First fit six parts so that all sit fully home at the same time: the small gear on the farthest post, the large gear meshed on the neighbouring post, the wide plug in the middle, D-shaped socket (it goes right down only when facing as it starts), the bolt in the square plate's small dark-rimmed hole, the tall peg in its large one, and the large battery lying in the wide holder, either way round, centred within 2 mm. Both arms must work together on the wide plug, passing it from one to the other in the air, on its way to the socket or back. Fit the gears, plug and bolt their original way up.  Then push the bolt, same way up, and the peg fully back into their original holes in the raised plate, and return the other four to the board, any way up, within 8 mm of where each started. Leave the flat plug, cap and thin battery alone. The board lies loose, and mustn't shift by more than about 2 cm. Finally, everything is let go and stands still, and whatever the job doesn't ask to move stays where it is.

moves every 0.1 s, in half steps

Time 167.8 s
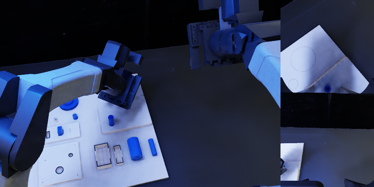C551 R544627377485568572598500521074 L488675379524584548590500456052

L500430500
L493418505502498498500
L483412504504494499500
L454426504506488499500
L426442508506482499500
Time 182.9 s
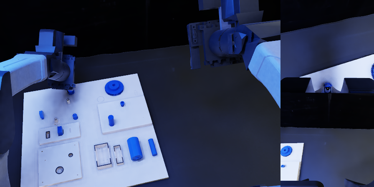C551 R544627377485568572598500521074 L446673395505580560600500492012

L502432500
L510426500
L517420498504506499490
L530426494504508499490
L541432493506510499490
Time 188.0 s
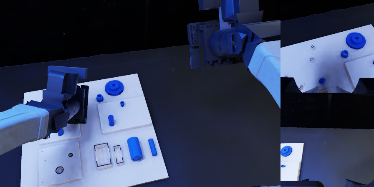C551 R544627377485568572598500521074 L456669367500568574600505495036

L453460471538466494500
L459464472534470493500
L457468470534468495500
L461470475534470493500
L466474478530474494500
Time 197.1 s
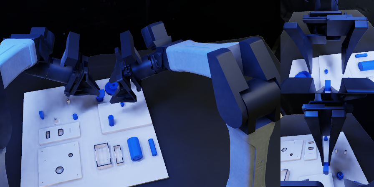C551 R480658378409541491490500599074 L473656377588546507508500400009

R492500498500502498460
R484500497500502498460
R480500498500502498467
R478498499502504498489
R485500505502506498509
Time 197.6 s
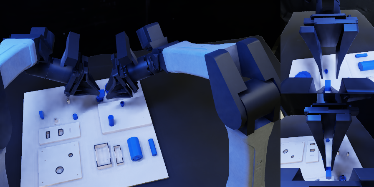C551 R477658377409541489489501599030 L473656377588546507508500400009

R486500509504506499500
R486502507502506498500
R487502505502506498500
R490504506
R495504505
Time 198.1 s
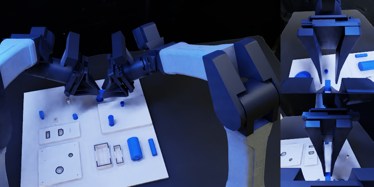C551 R475657377409540490490500599029 L473656377588546507508500400009

R499506506
R501506506
R501508504
R501508504
R500506502
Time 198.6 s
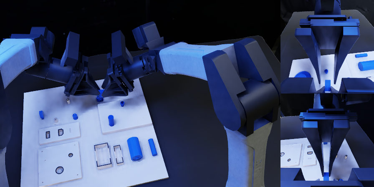C551 R475657378409541492491499600029 L473656377588546507508500400009

R500508500
R500508498
R503508497
R503506495
R503504497
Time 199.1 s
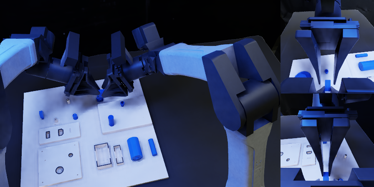C551 R475658378409541493492499600029 L473656377588546508508500400009

hold
hold
hold
R500500500500498500471
R500500498500498500471
R500500498500500500485
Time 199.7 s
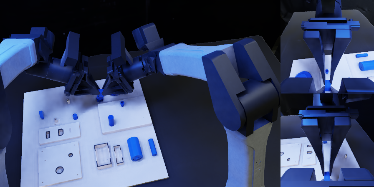C551 R475658378409541493492499600009 L473656377588546508508501400009

R500500500500500500491
R500500500500500500491
R500500500500500500491
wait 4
L500500498498500500540
L501498496500500500540
L488494497500500500536
L478490497500500500514
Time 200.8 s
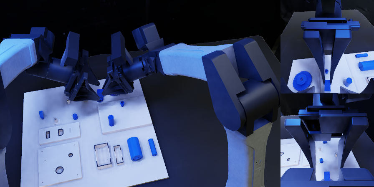C551 R475658378409541493492499600009 L473656377588546508508500400051

R521500515500516500491 L472486496
R543502530500532500491 L468488497
R556500541500544502491 L455490492498498500500
R561478557505552503491 L446492486496496499500
R556452570515554507491 L441488481494484501500
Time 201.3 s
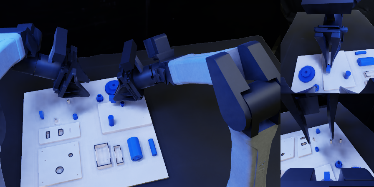C551 R484665379411545507511507599009 L465653377588547511512501401050

R552444571519552508491 L440480476493472503500
R552450569517552508491 L449472472495464503500
R555460566515554507491 L456464478497460505500
R557480564513554507491 L459468491498456508500
R560494562513554507491 L458478497496454507500
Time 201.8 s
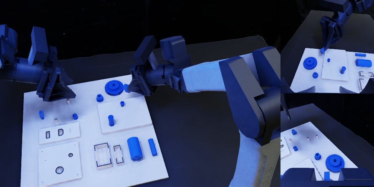C551 R495666388418545535540503591009 L457646371584547527532497405050

R542486550513540507491 L467494501494464507500
R526494541513528507491 L469498503494468507500
R511500533513518507491 L472500506497474505500
R507514526511512507491 L474502498497476505500
R506526518507508504491 L476500499497478505500
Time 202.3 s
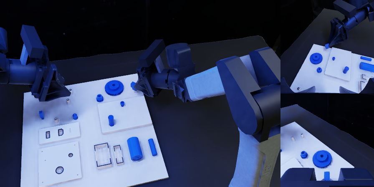C551 R499670393423543547553501585009 L453643370578549539547495412050

R507522514505508503491 L478502499499480506500
R507510516507506504491 L480504498499484506500
R504500517509506504491 L482506498499486506500
R504500517507504504491 L484508498499488506500
R503504513505504503491 L486510499499492506500
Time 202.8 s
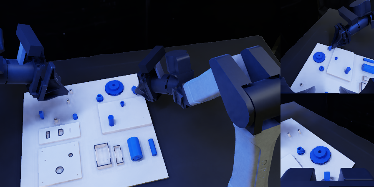C551 R499675393424543549554500584009 L452642370575550544553495415050

R504504511505504503491 L488510497499494506500
R504502509505504503491 L488510497499494504500
R505500507503504503491 L488510497499494504500
R505502507 L490508498
R505502505 L494504501
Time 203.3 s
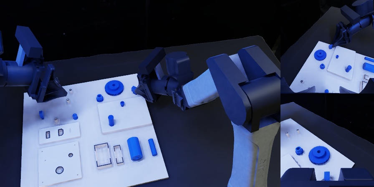C551 R499676394424541550555499584009 L451643370573551545555495416050

R505502505
R507502504
R507502504
R505502503
R505502503
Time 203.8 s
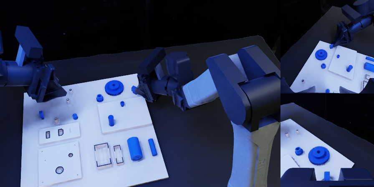C551 R499676394424541550555499584009 L450644370573552546555496417050

R505502503
R506502501
R504502501
hold
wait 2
R500498500500500500531
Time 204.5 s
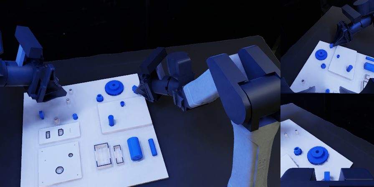C551 R500676395424540551556499583011 L450644370573552546555496417050

R500494500500500500531
R505482495500500500528
R510466490500498500506
R513460487
R514452485
